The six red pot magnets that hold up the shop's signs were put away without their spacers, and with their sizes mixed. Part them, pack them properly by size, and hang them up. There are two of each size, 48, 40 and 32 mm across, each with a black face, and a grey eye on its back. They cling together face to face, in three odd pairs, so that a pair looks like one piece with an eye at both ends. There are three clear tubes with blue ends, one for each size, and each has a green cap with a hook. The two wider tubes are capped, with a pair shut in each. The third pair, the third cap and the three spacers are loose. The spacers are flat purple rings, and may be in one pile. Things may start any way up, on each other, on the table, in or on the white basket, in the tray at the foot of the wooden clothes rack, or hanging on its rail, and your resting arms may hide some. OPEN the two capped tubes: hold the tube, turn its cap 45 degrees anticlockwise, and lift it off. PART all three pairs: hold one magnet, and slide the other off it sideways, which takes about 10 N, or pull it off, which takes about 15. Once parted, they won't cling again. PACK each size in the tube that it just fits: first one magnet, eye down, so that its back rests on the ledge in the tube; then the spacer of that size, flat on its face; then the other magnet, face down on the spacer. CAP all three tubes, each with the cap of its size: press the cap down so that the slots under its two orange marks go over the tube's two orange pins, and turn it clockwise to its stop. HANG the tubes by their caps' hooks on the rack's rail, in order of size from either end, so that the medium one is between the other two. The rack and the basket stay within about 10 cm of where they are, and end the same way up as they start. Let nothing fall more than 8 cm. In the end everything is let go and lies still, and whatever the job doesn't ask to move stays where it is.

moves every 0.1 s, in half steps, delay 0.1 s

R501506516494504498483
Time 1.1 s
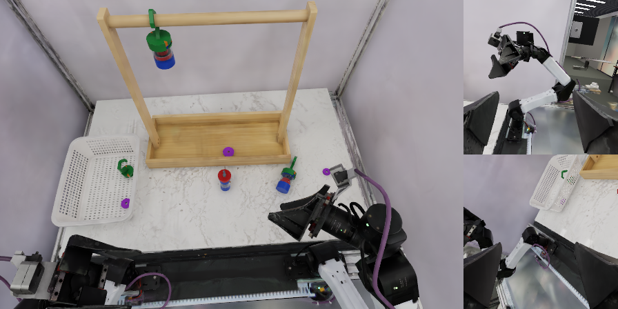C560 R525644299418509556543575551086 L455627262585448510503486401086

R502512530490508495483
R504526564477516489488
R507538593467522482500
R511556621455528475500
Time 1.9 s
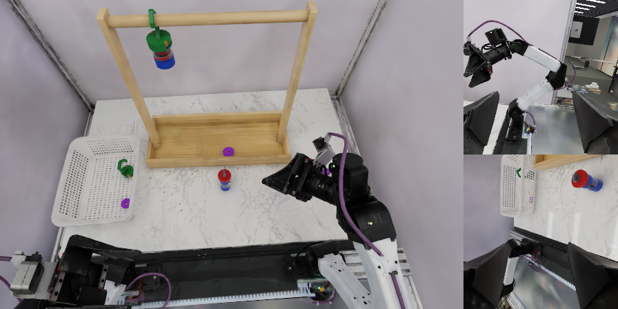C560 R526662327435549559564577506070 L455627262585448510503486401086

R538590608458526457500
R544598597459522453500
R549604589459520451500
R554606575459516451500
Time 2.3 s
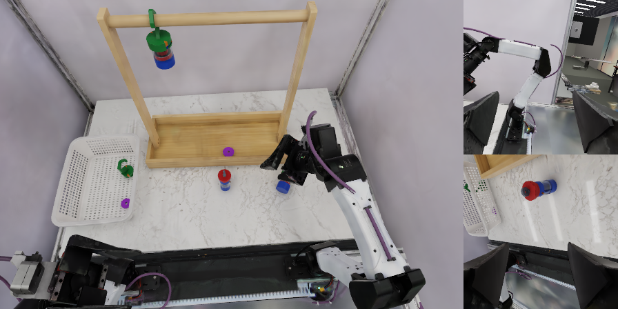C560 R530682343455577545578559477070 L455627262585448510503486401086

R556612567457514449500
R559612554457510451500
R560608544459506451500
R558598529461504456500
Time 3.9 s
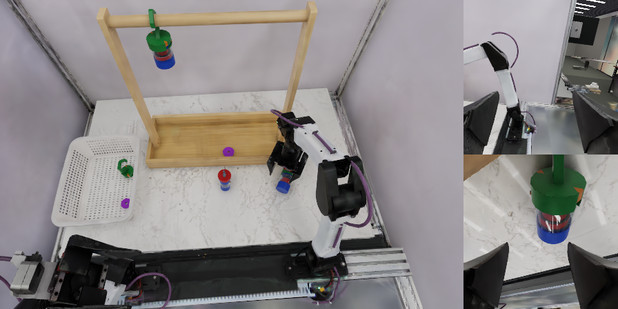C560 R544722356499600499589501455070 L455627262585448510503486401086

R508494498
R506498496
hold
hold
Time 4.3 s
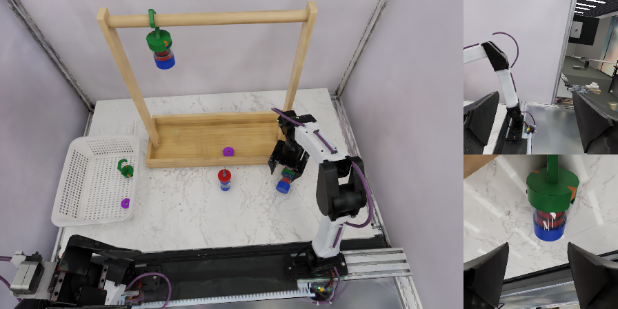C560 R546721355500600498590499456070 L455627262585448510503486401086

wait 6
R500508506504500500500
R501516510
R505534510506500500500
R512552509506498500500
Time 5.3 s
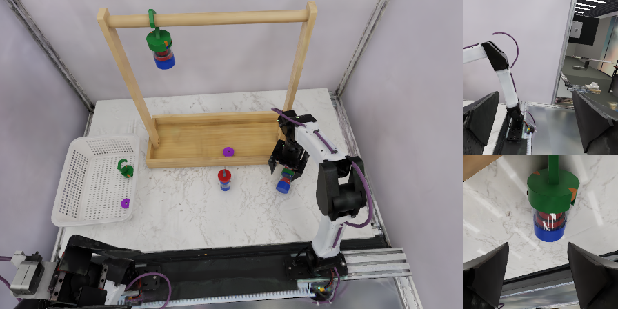C560 R546721357500600499590500456070 L455627262585448510503486401086

R518568499
R521578491
R517570491
R515562491500500498500
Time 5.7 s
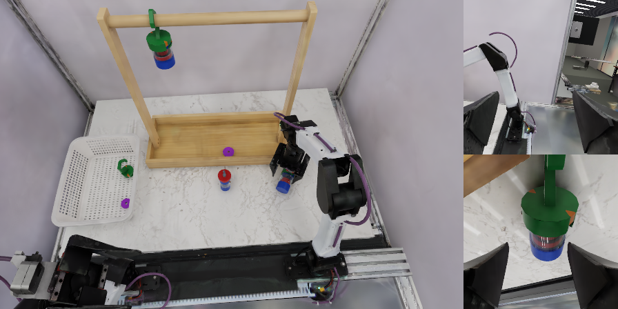C560 R548730356500600500590500456070 L455627262585448510503486401086

R511544491
R507532488
R505522488
R505518488
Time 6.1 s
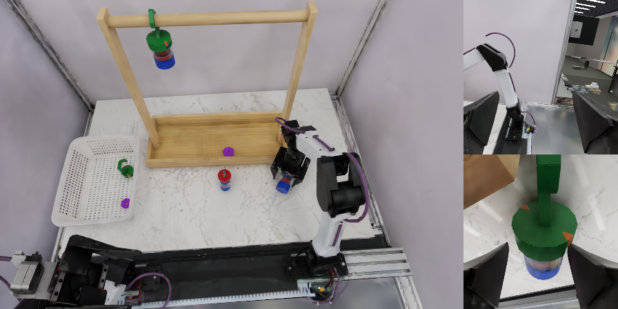C560 R549734356500600501590501456070 L455627262585448510503486401086

R505516488
R505514486
R505514484
R505514482
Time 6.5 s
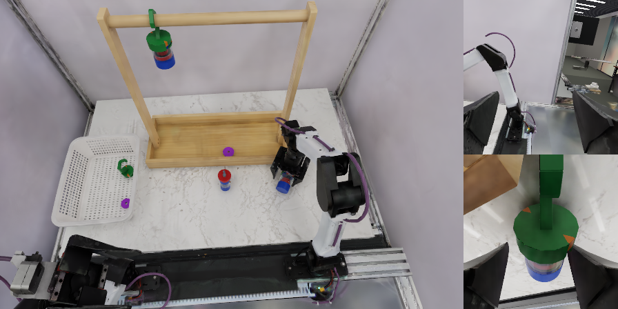C560 R549734357500600502590501456070 L455627262585448510503486401086

R503512484
R502506492
hold
hold
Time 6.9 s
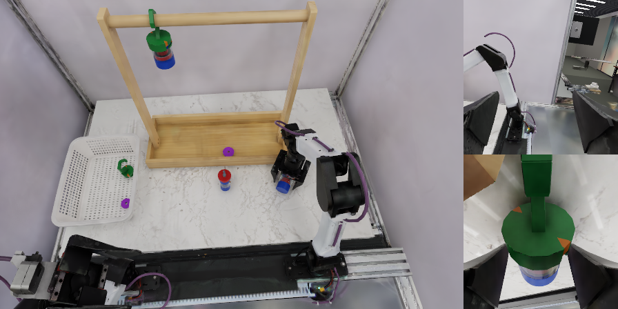C560 R550736355500600500590499456070 L455627262585448510503486401086

hold
R500498500500500500460
R500498500498500500460
R500498500498500500460
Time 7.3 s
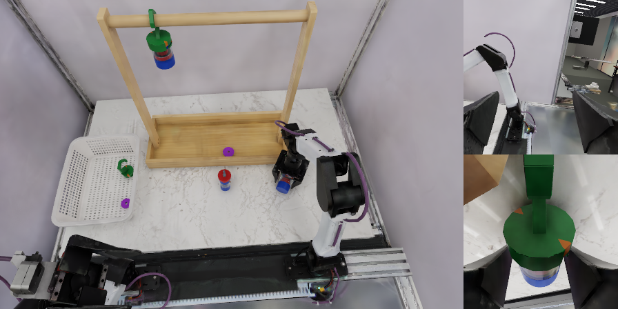C560 R550736355501600500590499456048 L455627262585448510503486401086

R498498500500500502460
R498498500500500502460
R498498500498500502460
hold
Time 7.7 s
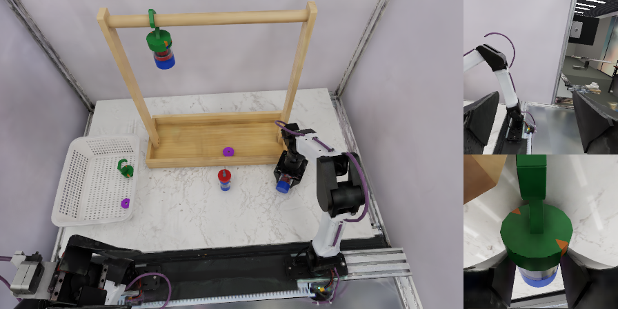C560 R550736355501600500590499456048 L455627262585448510503486401086

hold
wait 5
R498498504
hold
hold
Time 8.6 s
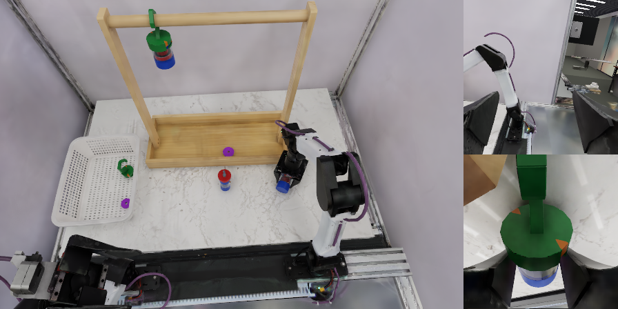C560 R550736355500600499590499456048 L455627262585448510503486401086

hold
R500488500
R500478496500500498490
R501456490504498498490
R499434486512496499490
R496408474526490498490
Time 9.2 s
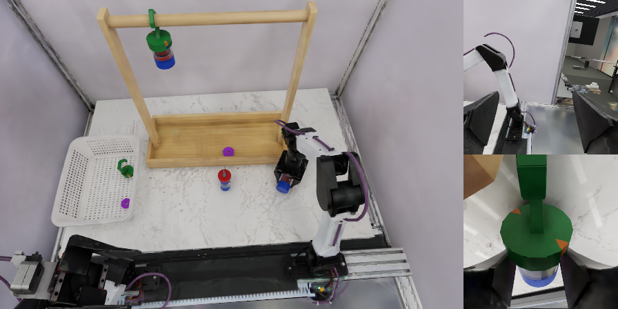C560 R550735354501600497590498456048 L455627262585448510503486401086

R494386466542486496490
R487386443554484495490
R478402425561480492490
R463424420565480490490
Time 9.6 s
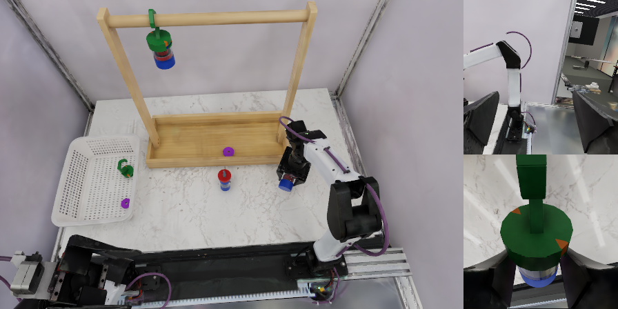C560 R548717346500598520593507463048 L455627262585448510503486401086

R452436435571482490490
R434446458577486492490
R423450477580490497490
R404460494580494501490
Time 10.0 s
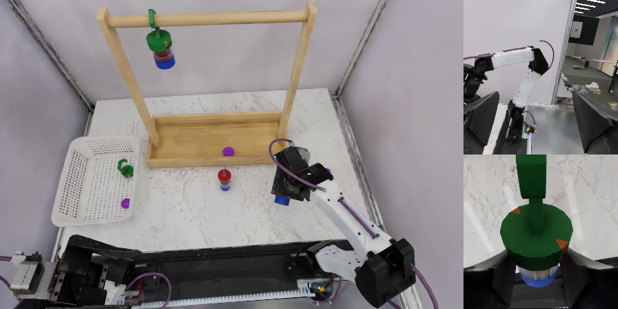C560 R539708332497587548598512485048 L455627262585448510503486401086

R393462508580496507490
R373468519582498511490
R358468524583498517490
R346476527579498519490 L499496516490496499460
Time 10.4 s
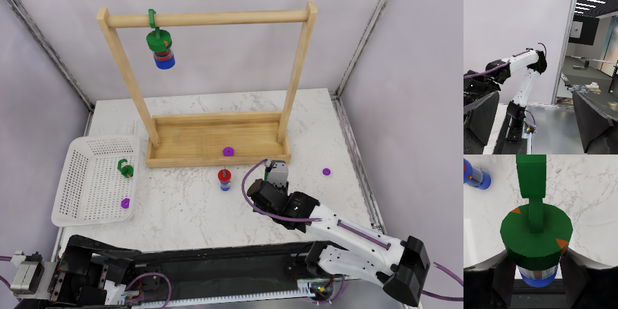C560 R520707327489570571599510505048 L455627262585448510503486401086

R340478529577498521490 L498494532480494497460
R346478531571498522490 L498488562464488496464
R354476529567498524490 L497482586450480495491
R366474530561498524490 L496486608438474500495
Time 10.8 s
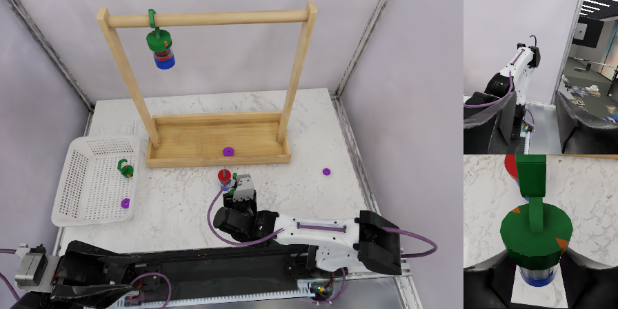C560 R497712327480550584598506520048 L455627267585450518506475403040

R376474529557498523490 L497498622430468506500
R382470527553500523490 L499526622427464518500
R384466523549500525490 L501552622428460528500
R383458521547498527490 L496580608431458542500
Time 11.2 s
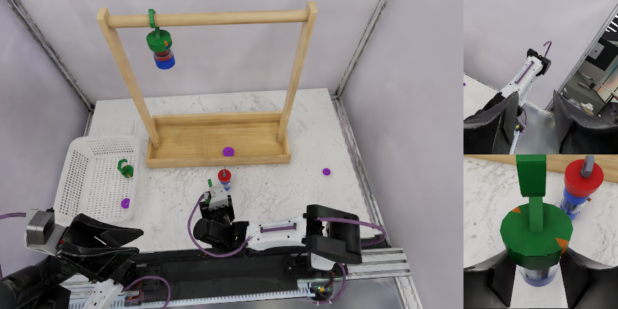C560 R480719329474535590596498528048 L456626283583465543518444419040

R375450521544498529490 L491594592437460550500
R366444522544498533490 L480606567444464563500
R365448520544496535490 L473614547450470571500
R377462519538498532490 L472616532455476578500
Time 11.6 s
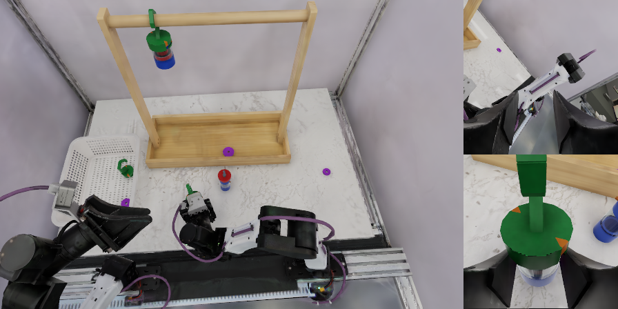C560 R462724333468520592594492534048 L455638297578504562547430446040

R391474518534498530490 L471614524461480580500
R417484511526500530490 L467608548461468576500
R436490506520500529490 L459598580464454572500
R464496500514500527490 L469594592456452564500
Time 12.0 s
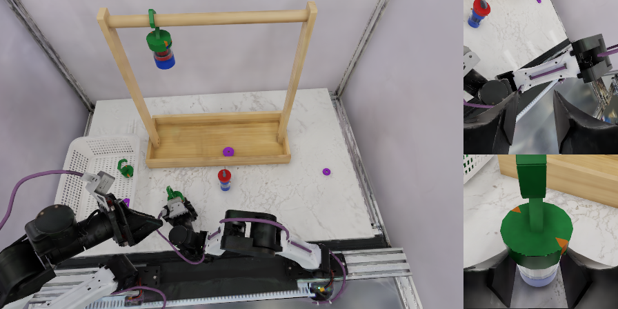C560 R447729337465507594593491535048 L455656301566547559573442465040

R482510493509500521490 L483588593451456555500
R497514490503500512490 L483588589447458549500
R501516488502500506490 L481586583447458545500
R501516488 L476580573450460539500
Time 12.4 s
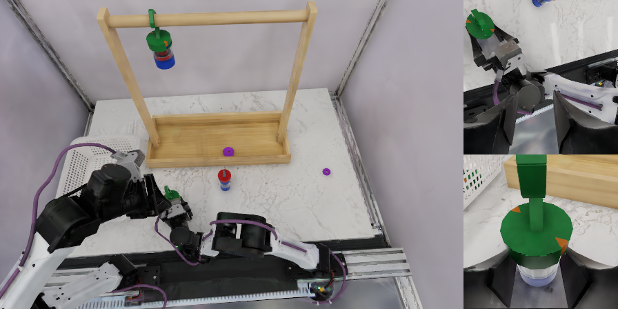C560 R445729338466501594594497534048 L454674316532582548593464498040

R501516488 L470574564454460537500
R503518486 L467562554460464532500
R503518486 L467558548462466530500
R503518486 L468550536469470524500
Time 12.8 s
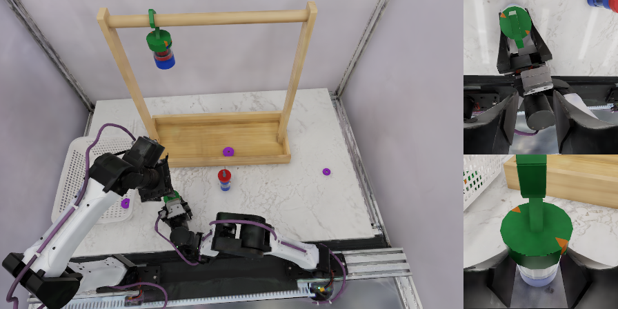C560 R445729338467501594594498533048 L450689326507596526597487522040

R503516488 L470540528473474520500
R501516488 L477522519483480515500
R501516488 L483508515491486512500
R501516488498496494490 L489496509498490506500
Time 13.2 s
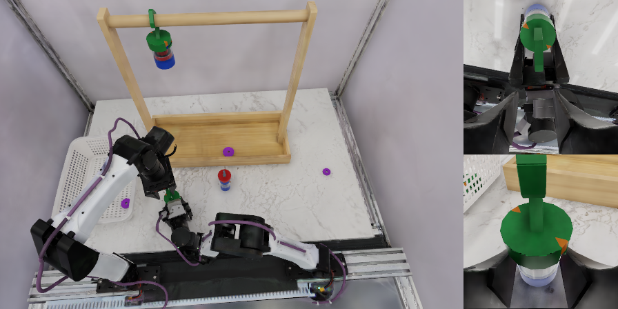C560 R445729338467500595595500533048 L447696330496599511595500532040

R501516490498496494490 L492490506502494504500
R501516490498496494490 L494488504504494502500
R501516490498496494490 L494486504504496502500
R501516490498496494490 L496486504504496502500
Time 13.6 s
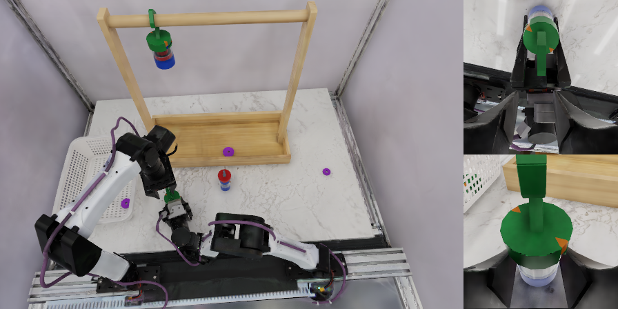C560 R445729338467500594594500533048 L447697330495599510594501533040

R500516492498496494490 L496486504504496502500
R502516492498498494490 L496490504
R502516494498498494490 L496496500
R502516494498498494490
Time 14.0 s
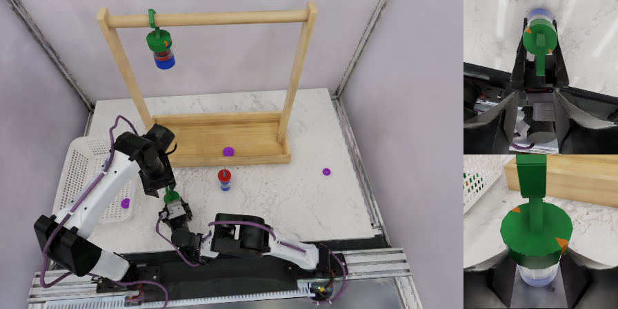C560 R445729337467499594594500533048 L447695331494599512594502534040

R502516494498498494490
R504516496498498494490
R504516496498498494490
R504516496498498494490
R504516496498498494490
R504516496498498494490
R504516496498498494490 L502506508504500498500
R504516496498498494490 L503514518508502498500
R504516496498498494490 L504532526512502499500
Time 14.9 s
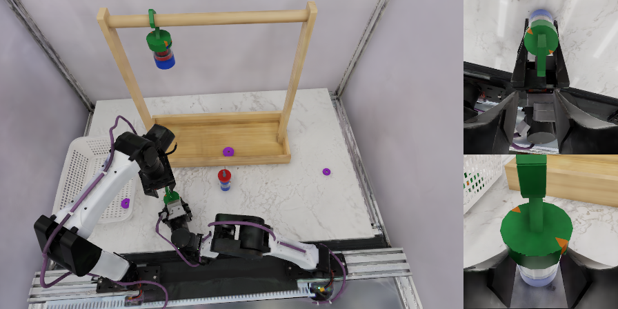C560 R445729337467499594594500533048 L446695331494599512594502535040

R504516496498498494490 L502548532514502499500
R504516496498498494490 L500554528512504501500
R504516496498498494490 L500546528514504499500
R504516496498498494490 L501532522512504499500
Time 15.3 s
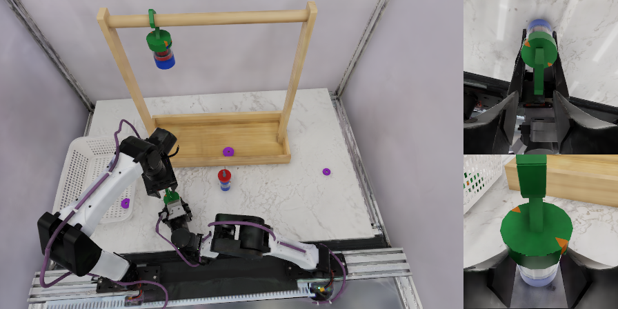C560 R445729337467499594594500533048 L446703334493599514593502535040

R504516496498498494490 L499522516510504499500
R504516496498498494490 L499510510508504498500
R504516496498498494490 L500506508506504498500
R504516496498498494490 L498502504506504500500
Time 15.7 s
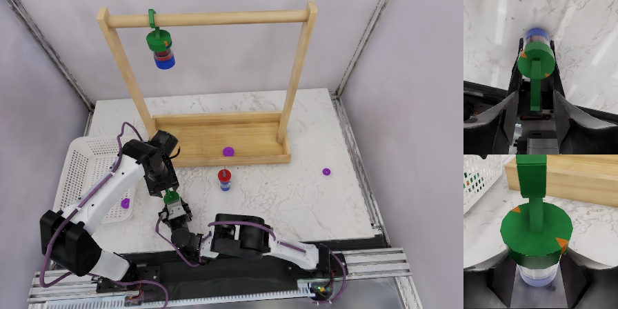C560 R445729337467499594594500533048 L447705335493598517593501536040

R504516496498498494490 L498502504504506500500
R504516496498498494490 L498502502504504500500
R504516496498498494490 L498502502504504500500
R504516496498498494490
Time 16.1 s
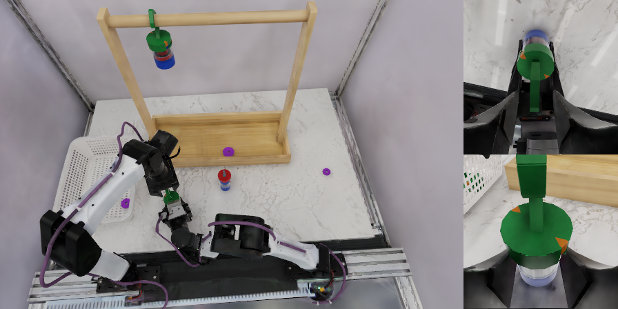C560 R445729337467499594594500533048 L446705336493598517594501535040

R504516496498498494490
R504516496498498494490
R504516496498498494490
R504516496498498494490
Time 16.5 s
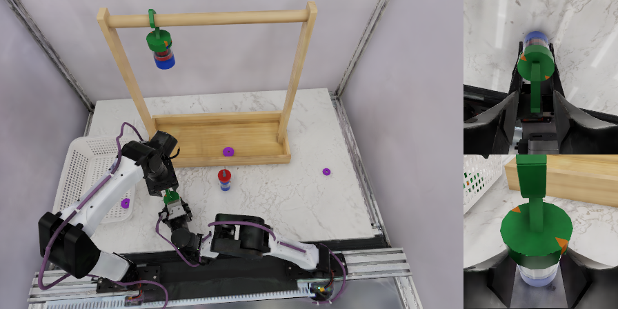C560 R445729337467499594594500533048 L446705336493598519594500534040

R504516496498498494490
R504516496498498494490
R504516496498498494490 L500502498498500500460
R504516496498498494490 L500502498500500500460
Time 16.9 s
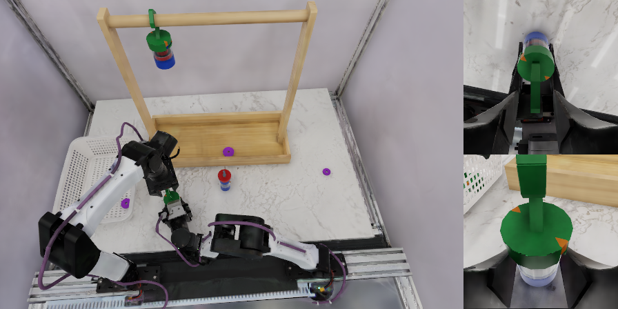C560 R445729337467499594594500533048 L446705336493598519594500534027

R504516496498498494490 L500502498498500500473
R504516496498498494490 L500500498500500500490
R504516496 L500500498498500500490
R504516496 L500502498498500500490
R504516496
R504516496
R504516496
R504516496
R504516496
R504516496
R504516496
R504516496
R504516496
R504516496
R504516496
R504516496
R504516496
R504516496
R504516496
R504516496
R504516496
R504516496 L500500498500492500490
R504516496 L502500498500484500490
R504516496 L500500498500470500490
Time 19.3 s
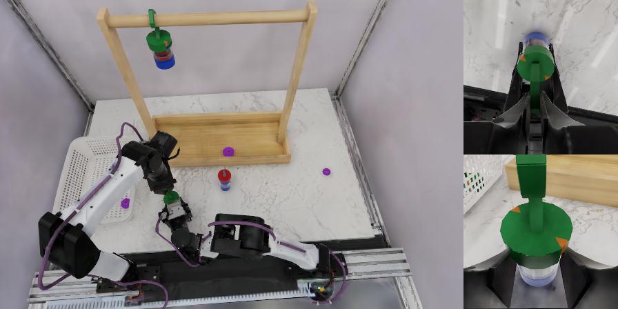C560 R445729337467499594594500533048 L446705336493598519594500534010

R504516496 L500500498500454500490
R504516496 L500500496500438500490
R504514496 L500500498500428500490
R504514498 L502498498500422500490
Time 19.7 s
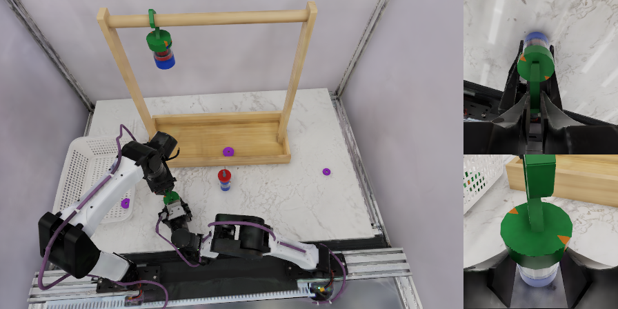C560 R445729337466500594594499534048 L446705335489598517585500553010

R506514498 L502498500500420500490
R504514498 L504498502500420500490
R504514498 L504498504502420500490
R504514498 L504498504502428500490
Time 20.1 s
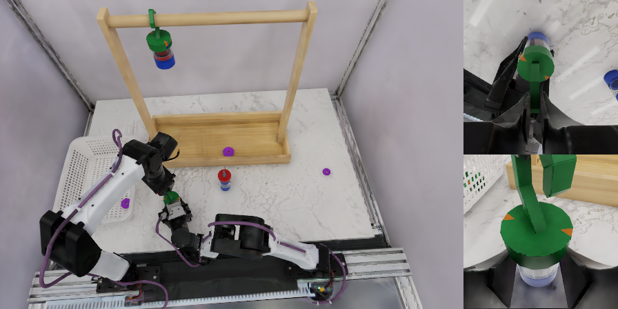C560 R445729337466500594594500534048 L445706335484598512563501578010

R504514498498500494490 L506498506502434500490
R504514498498500494490 L506498506502450500490
R504514498498500494490 L506498508502464500490
R504514498498500494490 L506498508502476500490
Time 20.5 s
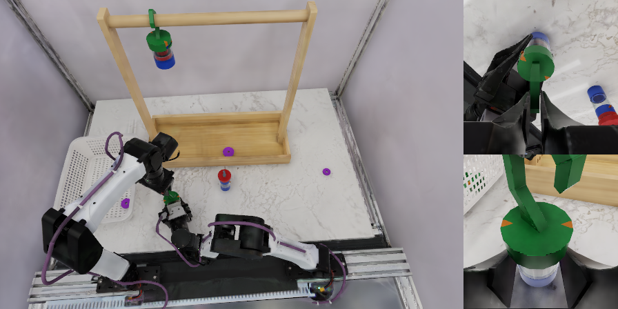C560 R445729337466500594594500534048 L445705335481598508543501590010

R504514498498500494490 L505498510502484500490
R504514498498500494490 L506496508502490500490
R504514498498500494490 L506492506502494502490
R504514498498500494490 L504484504502498502490
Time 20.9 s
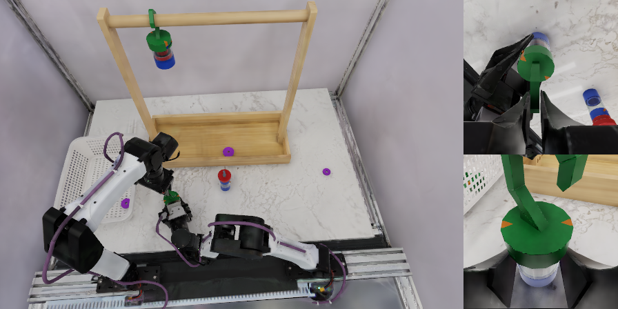C560 R445729337466500594594500534048 L445705335480598506539502592010

R504514498498500494490 L502476504502500502490
R504514498498500494490 L502464502
R506514500498500494490 L502452504
R506514502498500494490 L504450508508502498490
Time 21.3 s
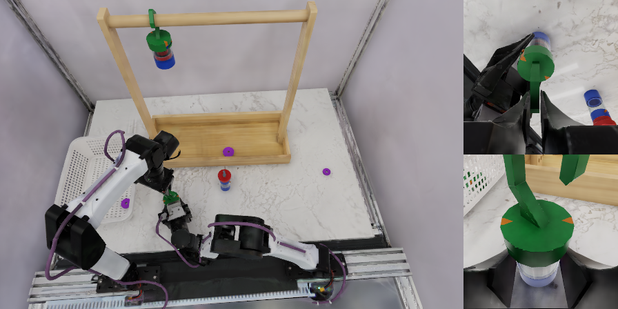C560 R444729336466499594594500534048 L445703335480598504538504592010

R508514502498500494490 L506458508508502498490
R508514502498500494490 L504476504506504498490
R508514502498500494490 L500486498
R508514502498500492490 L500490498
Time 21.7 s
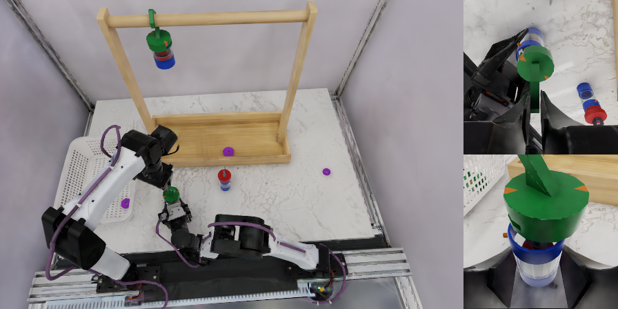C560 R444729336466499594594500534048 L445699336481598507538501593010

R508514502498500494490 L500490498
R508514502498500494490 L500490498
R508514502498500494490 L500490498
R508514502498500492490 L500490498
R508514502498500492490 L500490500
R508514502498500494490 L500490500
R508514502498500494490 L500492500
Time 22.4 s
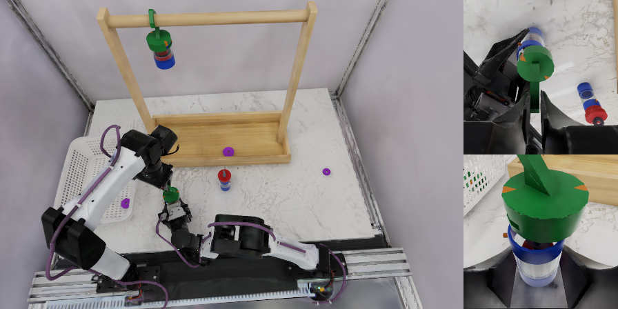C560 R444729336466499594594500534048 L445699336481598507538501592010

R508514502498500494490 L500494500
R508514502498500492490 L498496500
R508514502498500492490 L498496500
R508514502498500492490 L498496500
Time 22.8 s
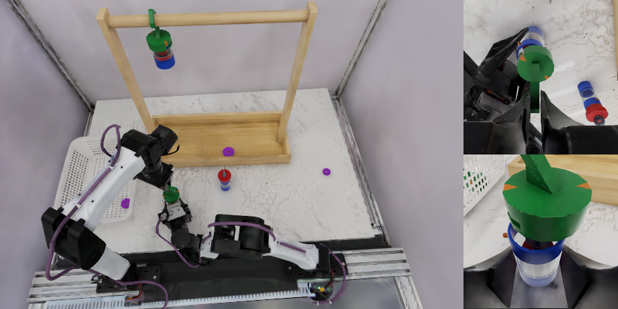C560 R444729336466499594594500534048 L446698336481598508539500592010

R508514502498500494490
R508514502498500494490
R508514502498500494490
R508514502498500492490
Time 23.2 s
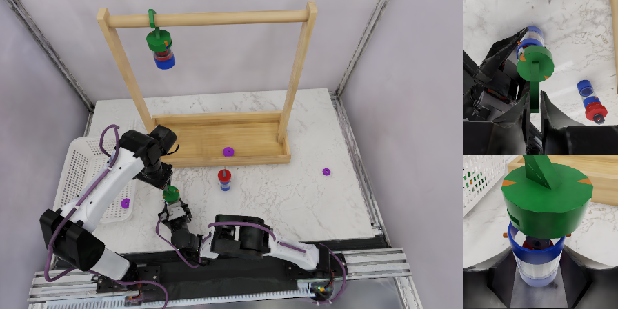C560 R444729336466499594594500534048 L446698336481598508540500592010

R508514502498500492522 L493496510498500502490
R508514502498500492522 L489492519496502500490
R508514502498500494522 L475492549496504498490
R501488510 L466504572494506496490
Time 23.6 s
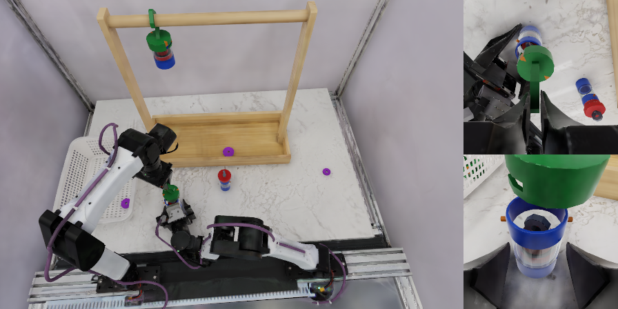C560 R445735334464503593593494536069 L445694338483598511542497591010

R508468498502506508500 L450538599492504496490
R515466481502506508500 L447566613492506494490
R527446451502506506500 L458596608494506492490
R532424426502506502500 L466612604499506488490
